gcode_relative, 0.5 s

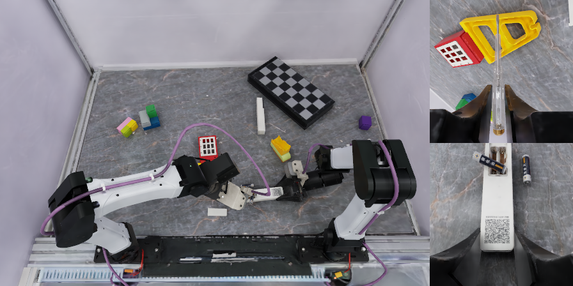R 180 -162 18, -10 93 -37, 99 10 0, 36. L 191 68 117, 37 -18 -91, -82 40 -41, 13. Camera -164 13 955, 49 3 -87, 0 -100 -3

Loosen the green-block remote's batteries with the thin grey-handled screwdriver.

T1 G91 G1 X-0.3 Y0.8 Z0.0 A0.0 B0.0 C0.0 S9.1
T2 G91 G1 X17.1 Y36.7 Z-11.8 A-12.2 B2.2 C16.1 S0.0
